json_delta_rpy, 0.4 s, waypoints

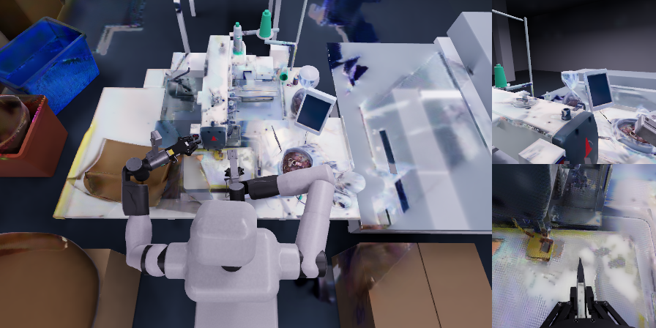R 463 21 49, 75 10 -65, 11 -99 -2, 11. L 496 173 231, 58 -81 -9, -81 -58 0, 19. Camera -109 -28 1208, 45 -1 -89, 1 -100 1

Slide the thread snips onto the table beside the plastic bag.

{"right": {"position": {"x": -23.7, "y": -136.5, "z": -14.9}, "rotation": {"roll": 0.0, "pitch": 0.2, "yaw": -4.5}, "grip": 0.00}, "left": {"position": {"x": 0.0, "y": -0.2, "z": 0.0}, "rotation": {"roll": 0.0, "pitch": 0.0, "yaw": -0.1}, "grip": 0.28}}
